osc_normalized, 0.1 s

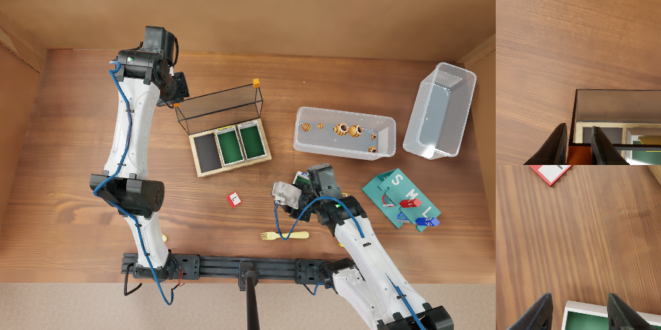R 213 -104 91, 11 50 -86, 97 -22 -1, 34. L 491 231 188, 25 9 -96, 29 -96 -1, 16. Camera 156 9 862, 20 0 -98, 4 -100 0

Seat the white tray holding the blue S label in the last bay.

[-0.027, -0.038, 0.002, 0.000, -0.002, -0.030, 0.21, 0.000, -0.002, 0.000, 0.000, 0.000, 0.000, 0.77]
